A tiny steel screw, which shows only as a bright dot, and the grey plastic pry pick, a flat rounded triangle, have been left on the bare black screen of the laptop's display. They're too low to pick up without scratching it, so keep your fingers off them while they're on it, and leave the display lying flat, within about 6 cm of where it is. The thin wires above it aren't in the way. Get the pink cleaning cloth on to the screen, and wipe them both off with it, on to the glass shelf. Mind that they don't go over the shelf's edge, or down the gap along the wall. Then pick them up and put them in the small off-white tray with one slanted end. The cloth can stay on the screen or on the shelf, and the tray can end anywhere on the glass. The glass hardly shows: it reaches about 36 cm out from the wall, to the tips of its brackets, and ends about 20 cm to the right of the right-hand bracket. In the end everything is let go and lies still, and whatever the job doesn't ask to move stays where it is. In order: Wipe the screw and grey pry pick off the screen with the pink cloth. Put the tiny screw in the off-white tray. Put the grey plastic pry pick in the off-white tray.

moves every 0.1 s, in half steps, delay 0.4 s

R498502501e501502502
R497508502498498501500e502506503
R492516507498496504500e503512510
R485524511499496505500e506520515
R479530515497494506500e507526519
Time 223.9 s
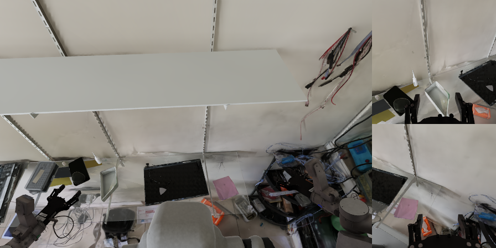C551 R603695338462556574588497548070e614702223 L387700322530528591595500469070e410715200

R471536517496490505500e509530527
R464540521496488505500e509532532
R456542523495486507500e509536536
R448544526494484506500e511536542
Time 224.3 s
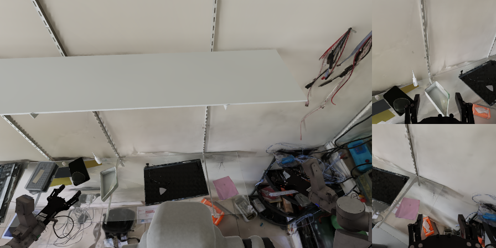C551 R601699340459556572587500549070e615705225 L387700322530528591595500469070e410715200

R439544526495482503500e511536547
R432542526494480501500e510536552
R426542524496478500500e510534557
R424538524496478498500e508530558
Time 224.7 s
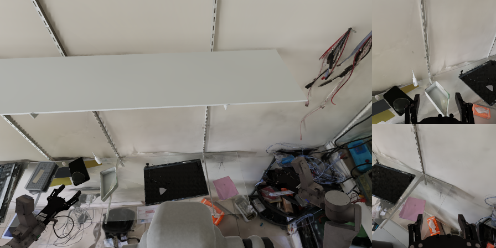C551 R594708344452557566583505556070e617711232 L387700322530528591595500469070e410715200

R420538521495476496500e510524561
R418534518495474491500e510518566
R422534513496476489500e510512566
R425530511499476487500e509508564
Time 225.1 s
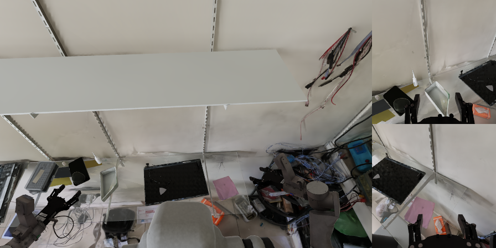C551 R581718349444560557575508566070e619718242 L387700322530528591595500469070e410715200

R431532508499476482500e509502564
R436530505498476480500e509496564
R444528503500478479500e507492560
R454528501501480478500e508488553
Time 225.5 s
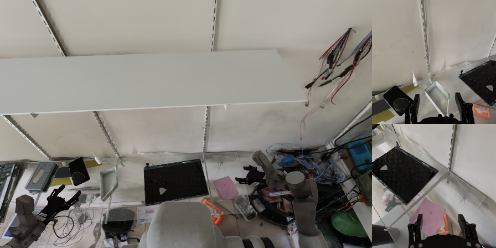C551 R566726353440566545564506577070e621721255 L387700322530528591595500469070e410715200

R462526499500482477500e509484551
R471526498500484477500e507480547
R478524499503486477500e507478540
R486522499503488477500e507476535
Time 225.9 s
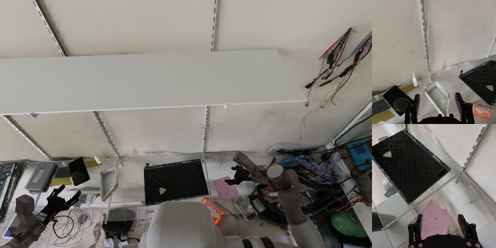C551 R555733354444575535552499585070e623720266 L387700322530528591595500469070e410715200

R493522500501490478500e506476534
R499518498501492478500e504478527
R502516499502494480500e504478523
R504512500503494485500e505480516
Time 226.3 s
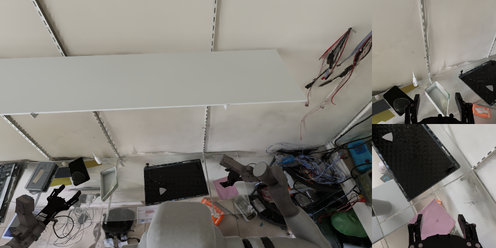C551 R550739353452583530543492590070e624717274 L387700322530528591595500469070e410715200

R507512500502496487500e504484511
R507510500503496489500e503486510
R504506500502498492500e502490508
Re501494506
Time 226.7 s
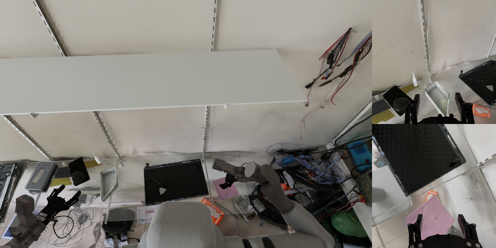C551 R550744353465589529536484592070e625713280 L387700322530528591595500469070e410715200

Re500496504
hold
hold
hold
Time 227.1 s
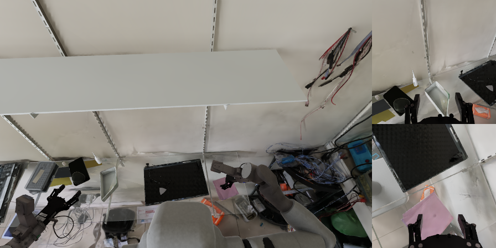C551 R551745354470591530533481592070e626710282 L387700322530528591595500469070e410715200

hold
R503504494498492497468
R506506487494484494468
R514510473491470492479
R518512464487460489495e518440494
R521514465486464487500e516430500
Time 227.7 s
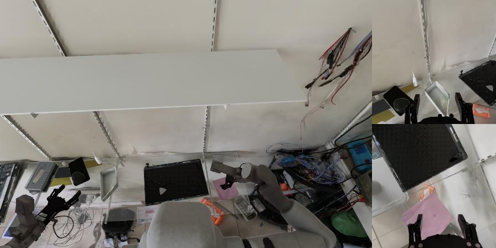C551 R551745353470591529532480593065e626709282 L387700322530528591595500469070e410715200

R524510474490468487500
R517504481495474491500
R514500487496482493500
R510502489495484496500
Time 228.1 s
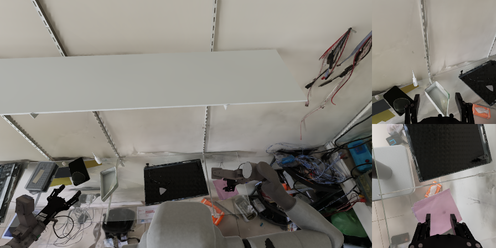C551 R552748347470594516511486598039e628703281 L387700322530528591595500469070e410715200

R510498494497486495500
R510498494497488495500
R510496497500486496500
R509494499500486496500
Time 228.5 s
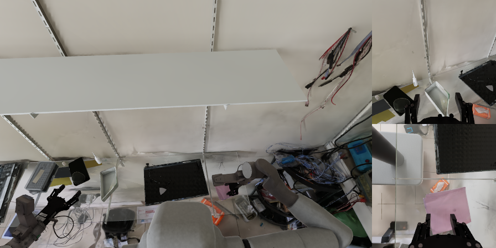C551 R555750341474597504488493599039e629693282 L387700322530528591595500469070e410715200

R505496497497486495500
R506502499497484495500
R509508495497482495500
R508520493498490497500
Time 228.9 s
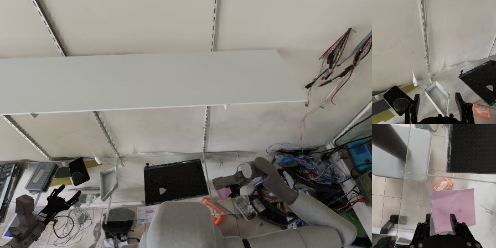C551 R557751338477597498478497598039e629687283 L387700322530528591595500469070e410715200

R506528494
R502520496
R501508495
hold
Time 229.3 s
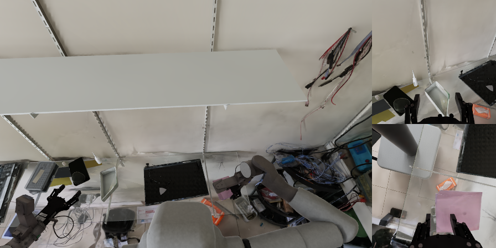C551 R558753337481598493467500595039e629683285 L387700322530528591595500469070e410715200

hold
R499502498
R501504497
R501506497
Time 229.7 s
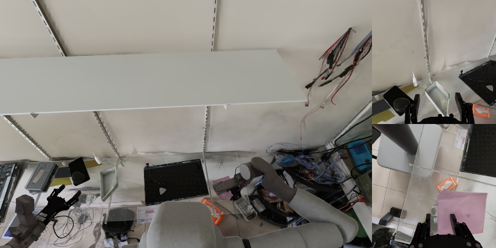C551 R558756336481598493467500594039e629683285 L387700322530528591595500469070e410715200

R501508497
R501508497501500502500
R501504497
R502504499
R500506500
R500508500
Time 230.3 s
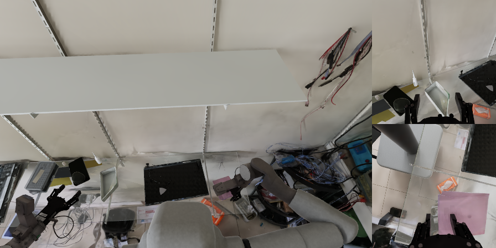C551 R558757336481598493467500594039e629683285 L387700322530528591595500469070e410715200

R502508499
R502506499
R500506500e499490503
R500506500e499490503
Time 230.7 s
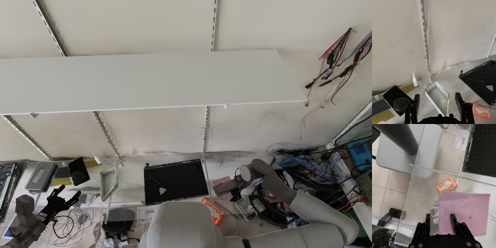C551 R558758335480598494467500594039e629684284 L387700322530528591595500469070e410715200

R500504504
R500504504
R501506502
R501506502
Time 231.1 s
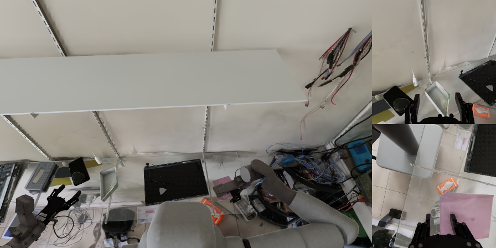C551 R559760335480598493467500594039e629683284 L387700322530528591595500469070e410715200

R501506502
R501508502
R501508502
R502506499
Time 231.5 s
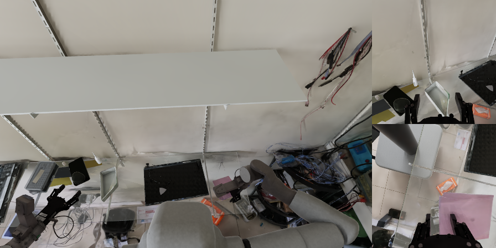C551 R558760335480598493467500594039e629683284 L387700322530528591595500469070e410715200

hold
hold
hold
hold
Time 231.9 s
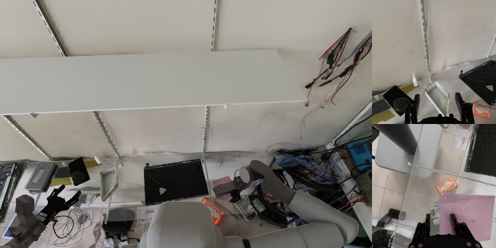C551 R558762335480598494467500594039e629683284 L387700322530528591595500469070e410715200

R500500500
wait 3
R500502500500500500489
R500504500500500500489
R499506498498500501481
R499506498498500501486
R501506497499500498477
R502506499499500498482
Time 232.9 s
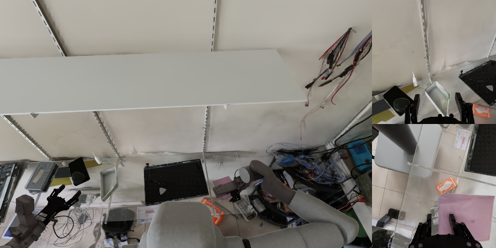C551 R558762336480598494467499594032e629683284 L387700322530528591595500469070e410715200

R500504500500500500492
R500502500500500500492
R497482506500500500492
R495460512
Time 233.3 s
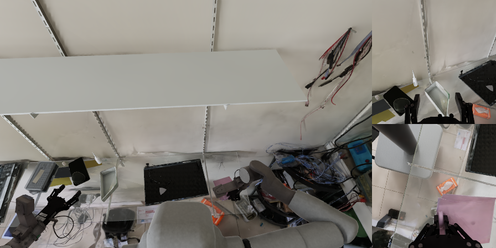C551 R558763335480598493467500594009e629683285 L387700322530528591595500469070e410715200

R494444522
R494444525
R495464519
R497484511
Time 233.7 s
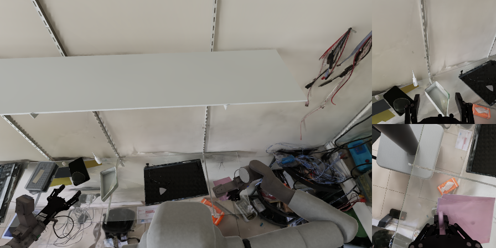C551 R558761335480598492467501594009e629682286 L387700322530528591595500469070e410715200

R500496504
R499496503
R499496503
R499496503
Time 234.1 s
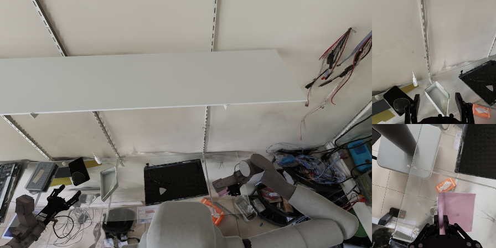C551 R557753338480598493467500594009e628680287 L387700322530528591595500469070e410715200

R499496503
hold
hold
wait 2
R491486505
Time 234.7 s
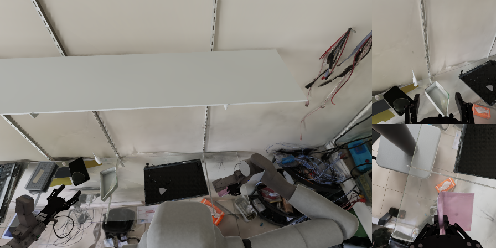C551 R557753339480598493467500594009e628680287 L387700322530528591595500469070e410715200

R484472512500498500492
R467440526502494499492
R451414535502494499492
R431410549503492501492
R420418558503492498492
R406450564e417418583
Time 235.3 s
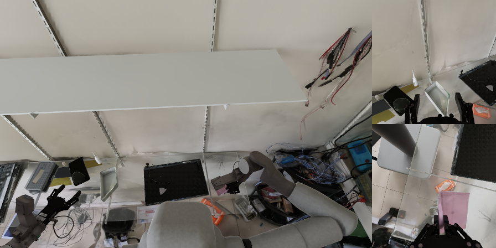C551 R554748340480598492466501594009e626677291 L387700322530528591595500469070e410715200

R396476568e403430584
R396494568
R390502566
R388506565
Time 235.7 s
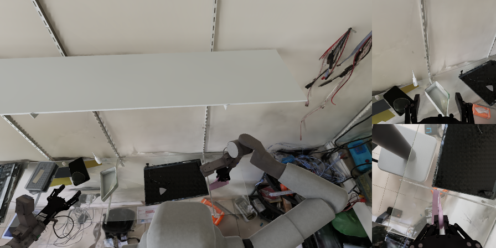C551 R542733348480598492462500593009e618665303 L387700322530528591595500469070e410715200

R388506565
R398508555e390494546
R410510543e401496532
R444526512
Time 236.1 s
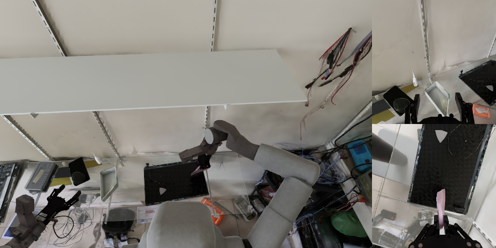C551 R518729363481598492461500592009e595655320 L387700322530528591595500469070e410715200

R468540477
R492556442
R504566424
R515572422
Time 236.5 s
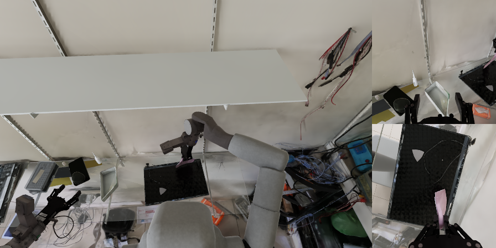C551 R498731373481598493461499592009e576654330 L387700322530528591595500469070e410715200

R515574431
R514568445
R513562455
R510550466
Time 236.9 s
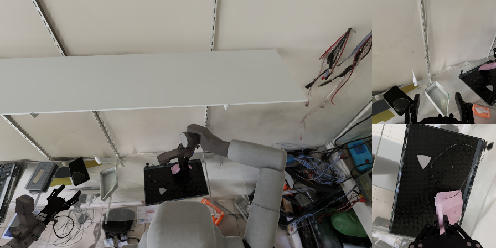C551 R496742363481598493462499592009e578657331 L387700322530528591595500469070e410715200

R509542472
R505524485
R505510493
R502504499
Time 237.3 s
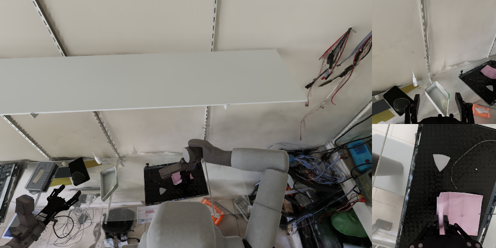C551 R498754353481598493461499592009e582662331 L387700322530528591595500469070e410715200

hold
hold
hold
hold
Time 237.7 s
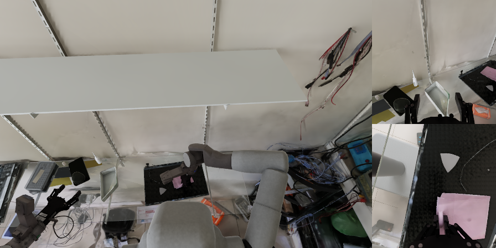C551 R499758350481598492461500592009e583664332 L387700322530528591595500469070e410715200

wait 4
R502502499
R502504499
R502506499
R501506497
R501504497
R499504498
R500506500
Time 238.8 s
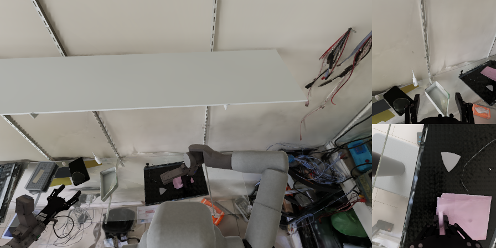C551 R499759350481598492461500592009e583664332 L387700322530528591595500469070e410715200

R500506500
R500506500
R500506500
R498506501
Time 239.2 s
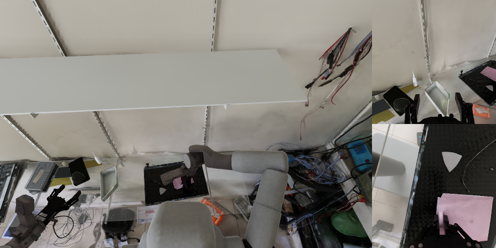C551 R499760350481598492461500592009e583665332 L387700322530528591595500469070e410715200

R498506501
R498506501
R500500500
hold
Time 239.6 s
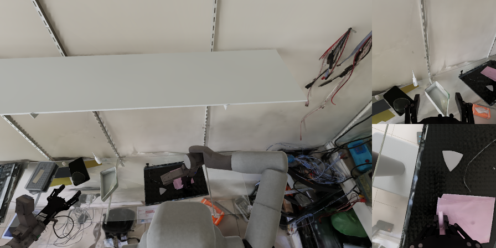C551 R500761350481598492461500592009e583665332 L387700322530528591595500469070e410715200

R500498500
hold
R485498495500498500492
R471498489500494500492
R436498477498492501492
R413496470498492501492
R400496463500492500492
R397498463
